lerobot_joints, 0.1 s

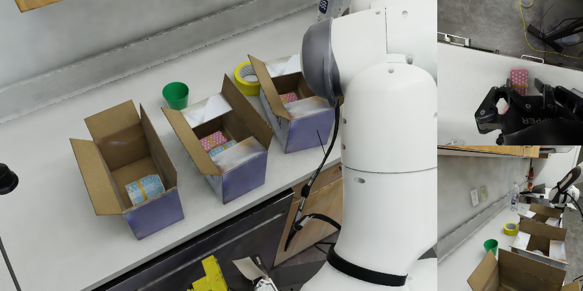R joints -2 42 -28 -106 29 141 -76, 553 -305 208, -2 -2 -100, -50 86 0, 69. Camera -76 219 1060, 59 -7 -81, -17 -98 -4
{"j1.pos": -1.9, "j2.pos": 42.4, "j3.pos": -27.6, "j4.pos": -105.9, "j5.pos": 28.7, "j6.pos": 141.3, "j7.pos": -76.0, "grip.pos": 78}

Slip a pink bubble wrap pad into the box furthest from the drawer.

{"j1.pos": -3.6, "j2.pos": 43.8, "j3.pos": -26.3, "j4.pos": -103.9, "j5.pos": 30.2, "j6.pos": 141.6, "j7.pos": -77.1, "grip.pos": 74}
